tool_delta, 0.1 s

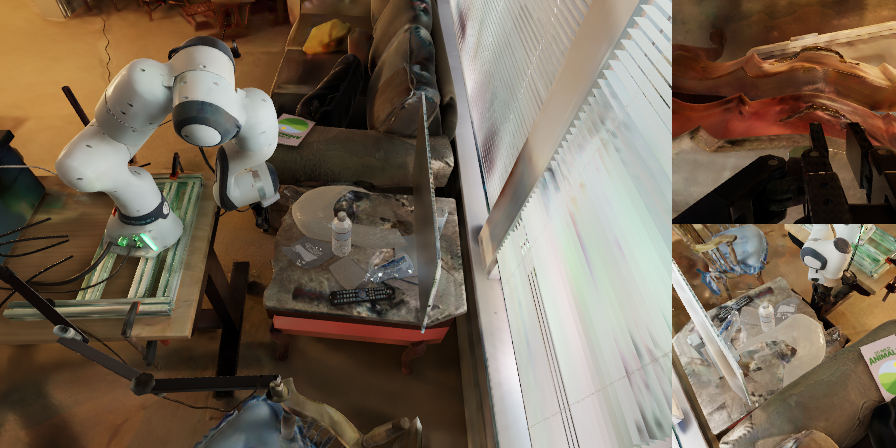R -246 1064 840, 4 100 -8, 2 8 100, 18. Camera 1112, 0 78 63, 100 0 0

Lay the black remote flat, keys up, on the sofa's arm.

R455438458497504497517
